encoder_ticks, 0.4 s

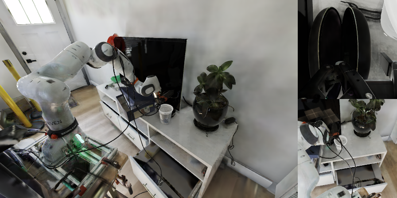R joints 3 65 -27 -94 26 162 -102, 616 -296 548, 6 -29 -96, -94 30 -15, 54. Camera -178 -633 1227, 72 44 -53, 48 -88 -8
2087,2785,1743,980,2342,3896,888,54

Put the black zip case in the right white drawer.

2079,2791,1750,990,2345,3911,883,50
